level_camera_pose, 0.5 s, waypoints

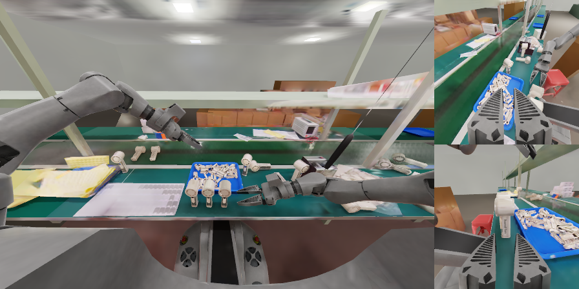R 118 535 396, -91 39 9, 11 2 99, 54. L -95 302 521, 66 71 27, 38 -1 -92, 28. Base. Camera 601, 0 50 87, 100 0 0
R529634349409539509511502599054 L476576380566571527538499408028 B500500500

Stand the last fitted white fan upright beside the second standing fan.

done
